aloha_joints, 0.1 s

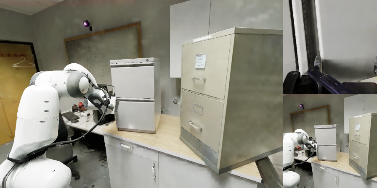R joints 15 18 11 -108 -121 153 40, 715 297 270, 94 4 -35, -35 -1 -94, 88. Camera -86 -496 639, 81 54 -24, 54 -84 -5
[0.256, 0.309, 0.191, -1.888, -2.117, 2.676, 0.698, 1.00]

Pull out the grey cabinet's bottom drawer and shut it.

[0.259, 0.249, 0.193, -1.954, -2.135, 2.658, 0.721, 1.00]
